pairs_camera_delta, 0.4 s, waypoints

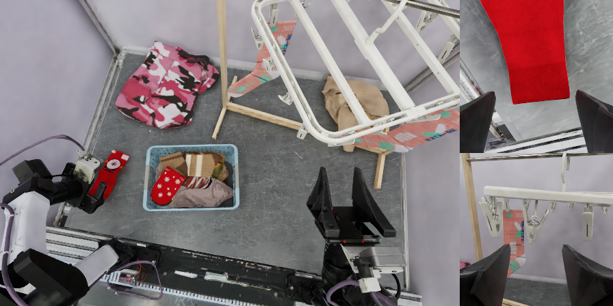R 200 41 442, 0 -96 -26, 100 0 -1, 57. L -452 133 802, 15 -2 99, 87 48 -12, 85. Camera 858, 0 -28 -96

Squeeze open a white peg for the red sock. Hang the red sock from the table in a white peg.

R: position x=+0 y=+0 z=+0 grip=+1 | L: position x=+75 y=-122 z=+11 rotation rx=+8.2 ry=+5.8 rz=-1.5 grip=+1
